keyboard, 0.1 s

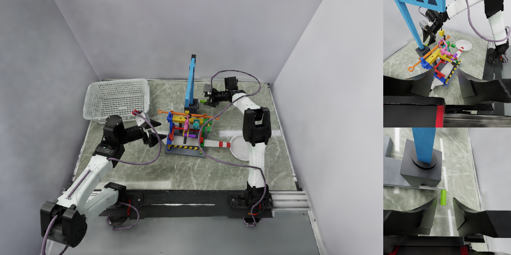R 101 874 703, -85 46 27, 10 -37 92, 44. L -116 710 402, 89 14 44, 45 -3 -89, 65. Camera 952, 2 86 50, 100 -2 0

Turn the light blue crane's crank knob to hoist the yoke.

R> x11 L> a1 s2 q1 x6
